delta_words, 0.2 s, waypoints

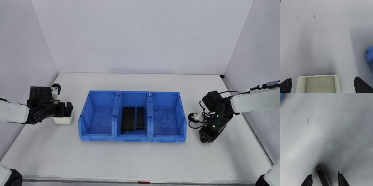R 297 656 449, -10 99 11, 73 0 68, 37. L -372 589 571, 1 64 77, 100 1 -3, 92. Camera 675, 0 66 76, 100 0 0

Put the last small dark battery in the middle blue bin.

R left 2 down 5 near 1 tipleft 1 open 1 L left 9 up 9 near 13 tipnear 15 ccw 1 close 3
